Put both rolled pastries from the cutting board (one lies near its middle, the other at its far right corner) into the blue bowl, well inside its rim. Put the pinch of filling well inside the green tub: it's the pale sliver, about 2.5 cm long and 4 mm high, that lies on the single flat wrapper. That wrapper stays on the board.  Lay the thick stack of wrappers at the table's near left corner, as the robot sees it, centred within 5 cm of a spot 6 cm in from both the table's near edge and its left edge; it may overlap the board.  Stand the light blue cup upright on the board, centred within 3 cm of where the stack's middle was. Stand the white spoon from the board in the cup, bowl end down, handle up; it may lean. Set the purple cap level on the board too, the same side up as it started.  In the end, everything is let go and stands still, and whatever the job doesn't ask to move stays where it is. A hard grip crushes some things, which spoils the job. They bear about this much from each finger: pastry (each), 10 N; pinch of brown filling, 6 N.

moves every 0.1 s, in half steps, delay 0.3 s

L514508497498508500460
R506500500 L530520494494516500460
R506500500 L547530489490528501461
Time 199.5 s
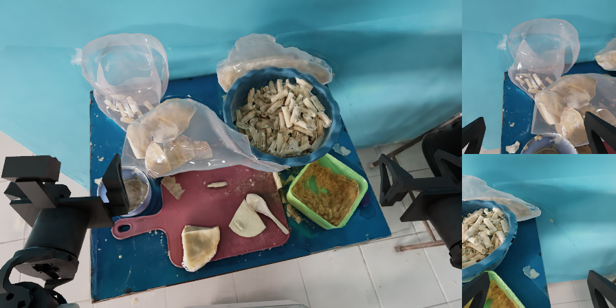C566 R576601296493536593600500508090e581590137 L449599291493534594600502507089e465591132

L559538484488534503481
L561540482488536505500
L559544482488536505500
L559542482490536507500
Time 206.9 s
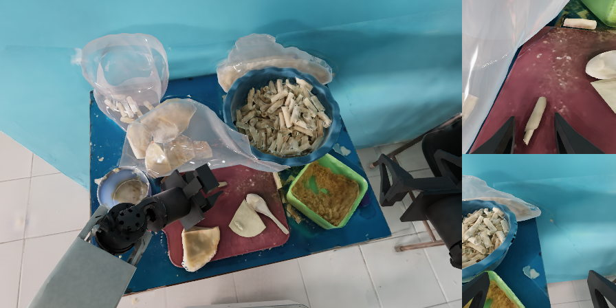C566 R576601296493536593600500508090e581590137 L497643295565557551554513417035e427592166

hold
L500504498
hold
L494484494
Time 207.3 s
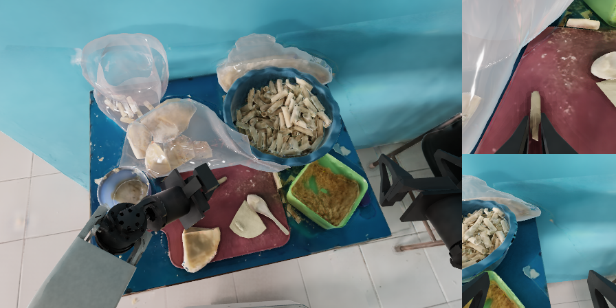C566 R576601296493536593600500508090e581590137 L497642296564557552554514417011e427592166

L489468489
L485456483
L477450487
L480468495
L492488498
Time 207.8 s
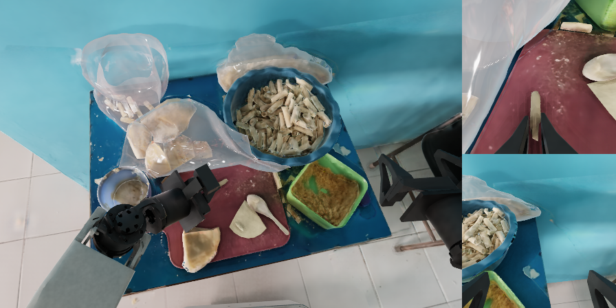C566 R576601296493536593600500508090e581590137 L497638293564557550554513417011e426592164

L500496500
L502496502
L502496502
L502496502
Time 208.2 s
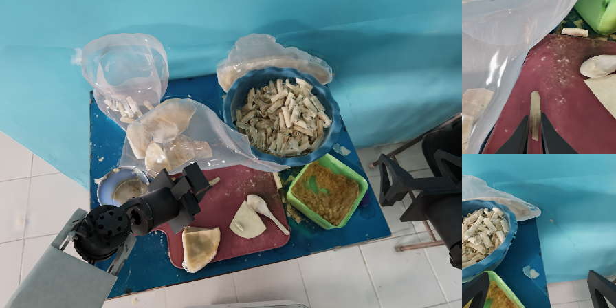C566 R576601296493536593600500508090e581590137 L493635292564558551554514417011e422590163

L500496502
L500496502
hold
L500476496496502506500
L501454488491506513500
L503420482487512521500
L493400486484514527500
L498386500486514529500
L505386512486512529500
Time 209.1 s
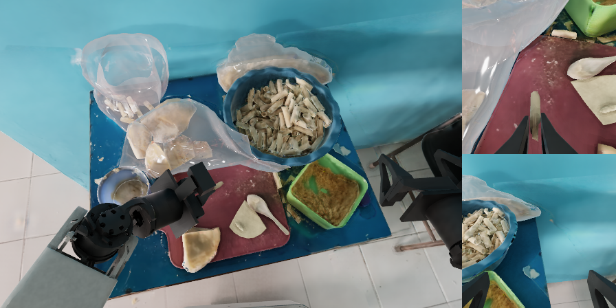C566 R576601296493536593600500508090e581590137 L495630288562564545551510415011e420589164

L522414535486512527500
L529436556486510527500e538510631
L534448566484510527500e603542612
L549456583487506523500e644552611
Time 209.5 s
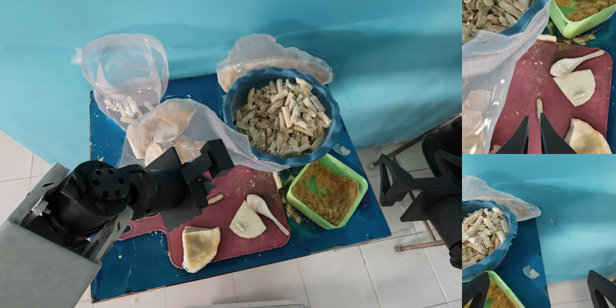C566 R576601296493536593600500508090e581590137 L496612287552580530541508409010e413585180

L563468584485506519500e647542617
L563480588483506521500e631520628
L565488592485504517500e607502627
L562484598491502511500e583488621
